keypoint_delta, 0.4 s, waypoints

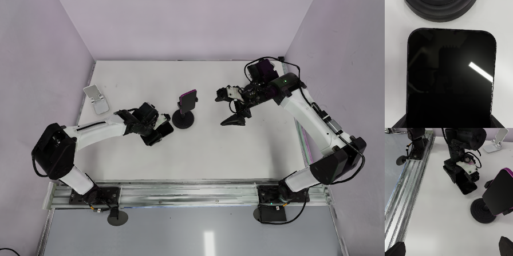R 99 649 392, -80 59 -9, -12 -1 99, 95. L -183 884 415, 22 95 24, 59 6 -81, 72. Camera 948, -1 89 45, 100 1 0

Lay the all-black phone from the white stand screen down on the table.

R500500500 L623487492480492469584504422
